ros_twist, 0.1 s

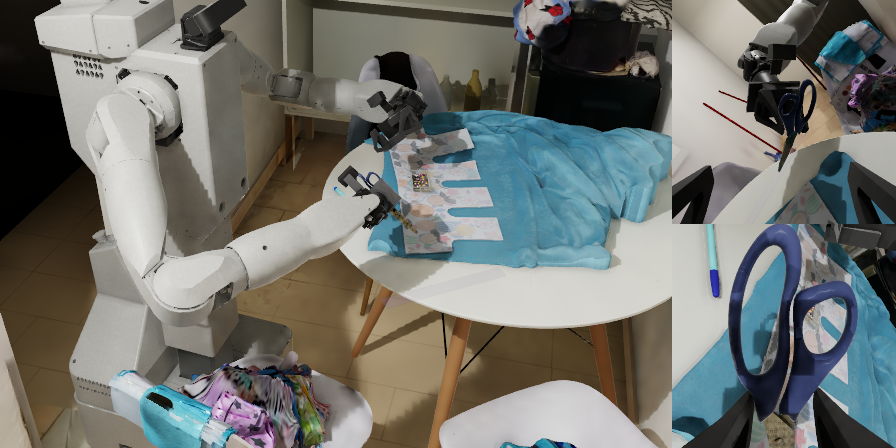R 502 56 137, -9 89 -45, 57 41 71, 37. L 463 242 197, 0 -100 -1, -71 0 -70, 84. Camera 931 -1452 1140, -28 78 -56, 94 34 0

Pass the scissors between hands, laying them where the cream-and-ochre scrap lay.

right_twist: {linear: {x: 0.000, y: 0.074, z: 0.040}, angular: {x: 0.90, y: 0.25, z: -0.34}}
right_gripper: {position: 0.001}
left_twist: {linear: {x: -0.034, y: -0.162, z: -0.021}, angular: {x: 0.05, y: 0.02, z: -0.01}}
left_gripper: {position: 0.085}
